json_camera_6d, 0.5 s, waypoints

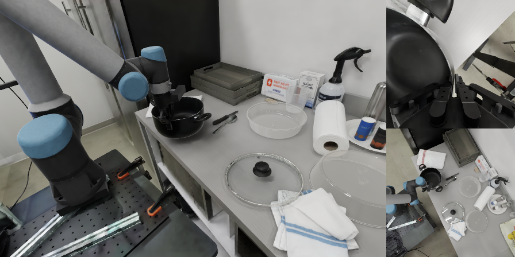R -98 -15 791, 12 82 56, -23 57 -79, 4. Camera 545, -12 -82 -56
{"arm": {"position": [-0.098, -0.015, 0.791], "rotation": [0.965, 0.037, -0.260, -0.234, 0.572, -0.787], "gripper": 0.004}}

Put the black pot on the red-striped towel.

{"arm": {"position": [-0.080, -0.120, 0.934], "rotation": [0.993, -0.113, -0.046, 0.025, 0.562, -0.827], "gripper": 0.000}}
